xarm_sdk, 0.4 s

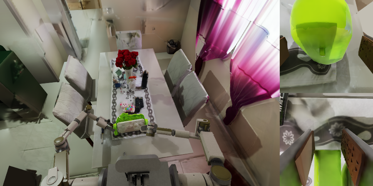R 505 -98 35, 28 3 -96, -13 99 -1, 31. L 522 228 70, -29 -81 -51, -77 -12 62, 84. Camera -73 -2 1302, 64 -2 -77, -4 -100 0
right.set_servo_cartesian([504.8, -98.2, 35.0, -179.4, 16.5, -172.3])
right.set_gripper_position(309)
left.set_servo_cartesian([522.0, 227.7, 69.6, 129.3, -36.5, -45.4])
left.set_gripper_position(850)

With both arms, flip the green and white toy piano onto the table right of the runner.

right.set_servo_cartesian([504.0, -96.0, 35.5, -179.7, 16.5, -172.2])
right.set_gripper_position(46)
left.set_servo_cartesian([520.7, 224.8, 67.8, 129.2, -36.2, -45.3])
left.set_gripper_position(848)
